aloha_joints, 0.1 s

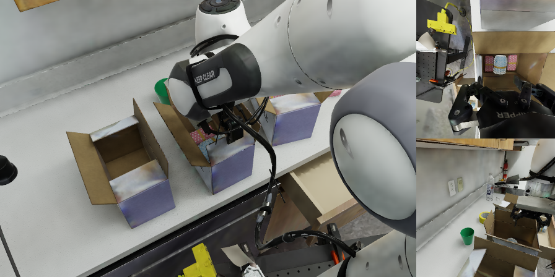R joints 16 -6 0 -144 -1 139 88, 445 125 373, 3 0 -100, 94 33 3, 88. Camera -76 219 1060, 59 -7 -81, -17 -98 -4
[0.274, -0.110, 0.002, -2.510, -0.018, 2.430, 1.534, 1.00]

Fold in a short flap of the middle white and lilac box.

[0.278, 0.082, 0.007, -2.374, -0.014, 2.459, 1.541, 1.00]
